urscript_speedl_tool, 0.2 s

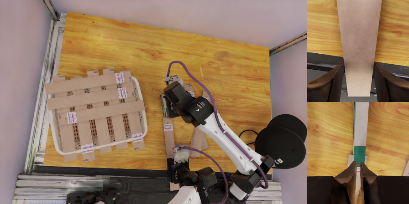R 218 742 71, -7 97 24, 97 1 24, 5. L 247 802 -199, -4 97 22, 100 2 9, 43. Camera 827, 19 97 14, 98 -19 0

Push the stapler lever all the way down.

speedl(in_tool([-0.005, 0.001, 0.019, -0.01, 0.01, 0.02]), a=5) # right
rq_move(242) # right
speedl(in_tool([0.047, 0.003, 0.006, 0.00, 0.00, 0.00]), a=5) # left
rq_move(255) # left
